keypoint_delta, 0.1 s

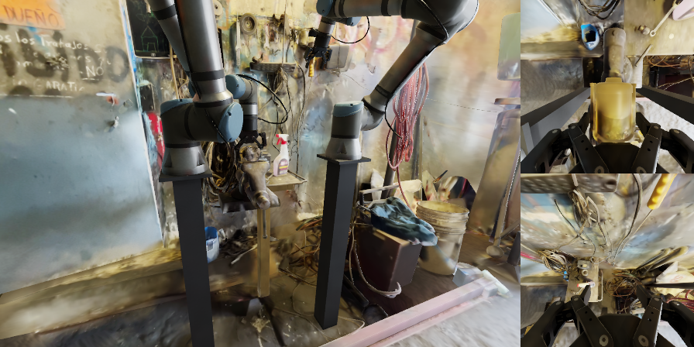R 297 -211 1324, -15 87 47, 95 -1 32, 88. L -48 201 908, 1 100 0, 95 -1 31, 87. Camera 394, 0 29 96, 100 0 0

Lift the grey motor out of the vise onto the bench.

L499501499496499498505499501
